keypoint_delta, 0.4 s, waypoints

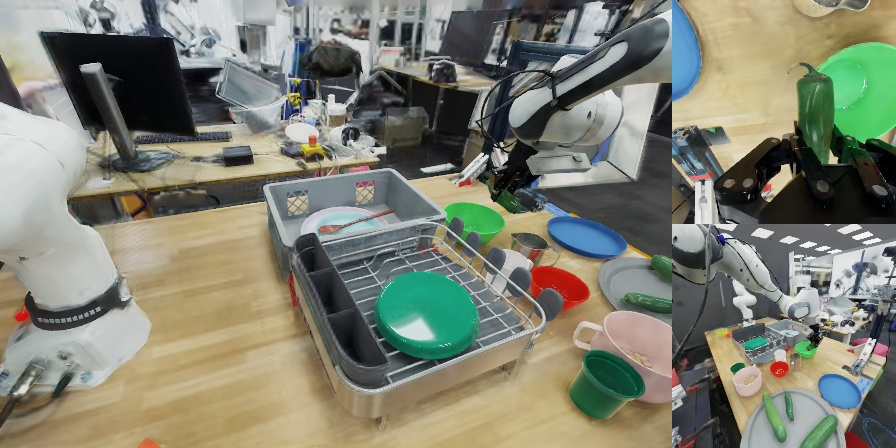R 440 403 750, -8 97 22, -98 -4 -20, 32. Camera 523, 1 55 83, 100 -2 0

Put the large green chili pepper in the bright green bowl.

R425517484502499502511502504
